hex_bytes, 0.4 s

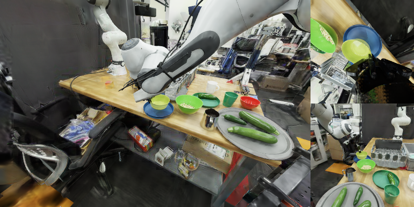R -26 359 586, 17 90 39, -94 27 -20, 4. Camera 436, 1 54 84, 100 -2 0

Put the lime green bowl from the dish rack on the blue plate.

8548598E884483C7DAFFF
